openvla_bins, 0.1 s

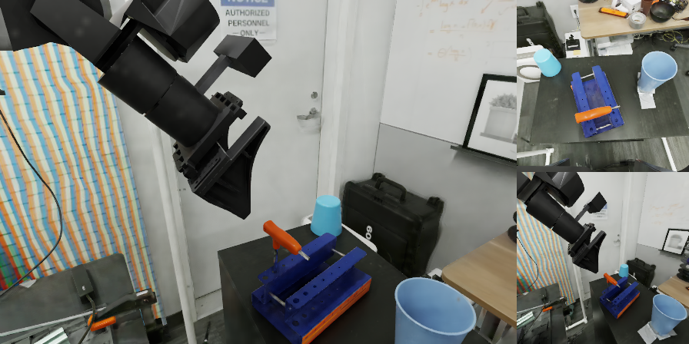R -35 30 392, 65 53 54, 36 40 -84, 74. Camera 455, -3 -91 -41

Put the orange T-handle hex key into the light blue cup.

128 130 132 126 139 138 254
